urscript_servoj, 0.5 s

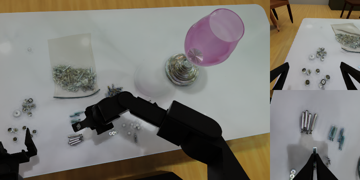R joints -60 -1 76 -54 -46 54 55, 440 124 56, -9 36 -93, 95 30 2, 5. L joints -4 -21 18 105 26 -8 -38, 438 381 125, 93 1 -36, 2 -100 2, 99. Camera 306 137 920, 27 -22 -94, -18 -97 18
servoj([-1.0535, -0.0195, 1.3224, -0.9352, -0.8092, 0.9420, 0.9602]) # right
rq_move(243) # right
servoj([-0.0713, -0.3708, 0.3106, 1.8287, 0.4521, -0.1475, -0.6604]) # left
rq_move(2) # left

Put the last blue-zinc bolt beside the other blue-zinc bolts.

servoj([-0.9933, -0.1397, 1.2877, -0.8468, -0.8034, 0.6716, 0.9966]) # right
rq_move(255) # right
rq_move(3) # left
